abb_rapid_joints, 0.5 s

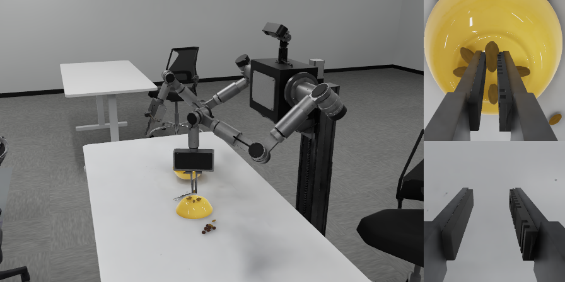R joints 145 -76 -89 -82 12 113 -3, 547 -388 153, 42 0 -91, -1 -100 0, 24. L joints -136 -94 141 -76 -34 108 58, 475 179 82, 0 -1 -100, -92 38 0, 8. Camera 940 1680 869, -32 -88 -34, -94 34 0
T_ROB_R: MoveAbsJ [145.3,-75.8,-88.6,-81.6,12.3,112.8,-3.3], vmax, fine, tool0;
T_ROB_R: g_MoveTo 24.5;
T_ROB_L: MoveAbsJ [-136.1,-94.5,140.7,-76.3,-34.0,108.3,58.0], vmax, fine, tool0;
T_ROB_L: g_MoveTo 7.6;

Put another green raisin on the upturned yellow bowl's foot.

T_ROB_R: g_MoveTo 25.1;
T_ROB_L: MoveAbsJ [-135.3,-94.2,140.9,-75.7,-33.5,107.0,58.5], vmax, fine, tool0;
T_ROB_L: g_MoveTo 13.6;
